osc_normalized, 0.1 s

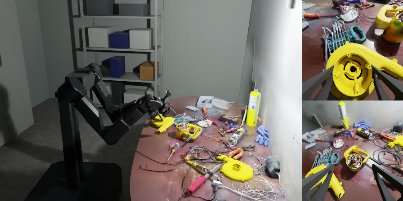R 720 -127 192, 83 27 -48, 26 -96 -10, 93. L 642 65 65, 74 6 -67, 1 -100 -8, 84. Base. Camera 731 -1749 852, -8 94 -34, 100 9 0

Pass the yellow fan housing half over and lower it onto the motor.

[-0.003, 0.026, 0.010, 0.059, -0.002, 0.051, -0.76, -0.005, -0.017, 0.019, -0.042, 0.007, -0.019, 0.13, 0.000, 0.000, 0.000]
